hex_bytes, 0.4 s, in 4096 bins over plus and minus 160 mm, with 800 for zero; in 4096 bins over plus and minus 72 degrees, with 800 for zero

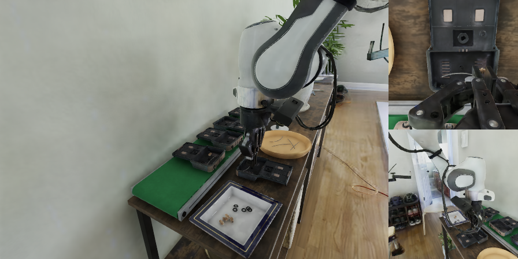R 138 341 505, -1 100 -1, -58 -2 -81, 12. Camera 390, -3 42 91, 100 7 0

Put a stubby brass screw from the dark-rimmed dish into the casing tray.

8138018A97FF806807FFF
